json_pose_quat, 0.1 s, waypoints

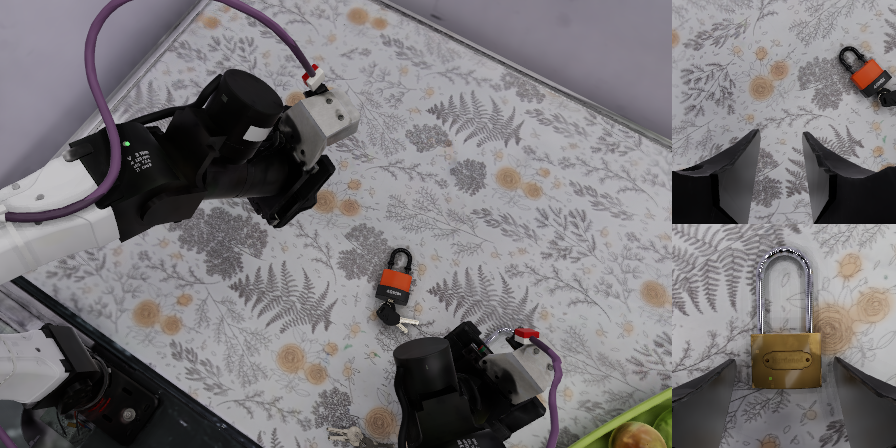R 282 -127 27, 69 -20 -69, -32 -95 -4, 77. L 343 172 166, 63 -31 -72, -43 -90 1, 36. Camera 139 -6 762, 29 19 -94, 54 -84 0
{"right": {"position": [0.282, -0.127, 0.027], "rotation": [0.046, 0.907, -0.155, 0.389], "gripper": 0.077}, "left": {"position": [0.343, 0.172, 0.166], "rotation": [0.087, 0.903, -0.203, 0.367], "gripper": 0.036}}

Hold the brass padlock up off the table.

{"right": {"position": [0.281, -0.127, 0.019], "rotation": [0.058, 0.912, -0.140, 0.381], "gripper": 0.074}, "left": {"position": [0.343, 0.173, 0.166], "rotation": [0.084, 0.904, -0.198, 0.369], "gripper": 0.037}}
